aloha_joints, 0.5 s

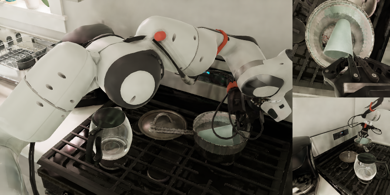R joints -32 47 -6 -70 27 109 19, 640 -355 118, 13 35 -93, 90 36 27, 7. Camera -208 -478 778, 72 41 -55, 49 -87 0
[-0.561, 0.828, -0.097, -1.222, 0.472, 1.904, 0.332, 0.08]

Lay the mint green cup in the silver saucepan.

[-0.556, 0.832, -0.101, -1.217, 0.465, 1.897, 0.330, 0.22]
